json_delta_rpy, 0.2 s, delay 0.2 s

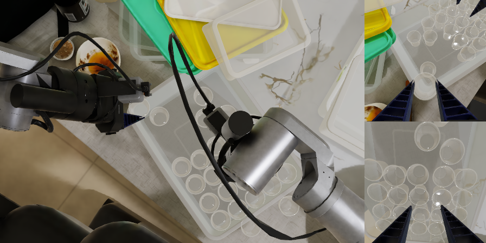R 305 -70 83, 2 8 -100, 94 -34 -1, 54. L 286 162 114, 36 -52 -77, -82 -57 0, 39. Camera 196 5 965, 13 8 -99, 52 -85 0

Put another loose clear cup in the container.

{"right": {"position": {"x": -35.2, "y": -31.5, "z": -0.7}, "rotation": {"roll": -0.4, "pitch": -0.1, "yaw": -0.3}}, "left": {"position": {"x": 9.0, "y": -27.1, "z": -30.9}, "rotation": {"roll": -0.4, "pitch": 0.0, "yaw": 1.2}, "grip": 0.35}}
